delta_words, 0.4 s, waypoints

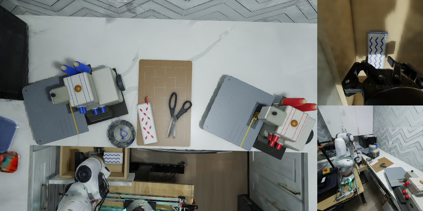R -307 1331 -249, 0 100 2, 2 -2 100, 73. Camera 1147, 0 100 3, 100 0 0

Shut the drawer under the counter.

R up 64 near 11 tipnear 1 cw 1 open 1
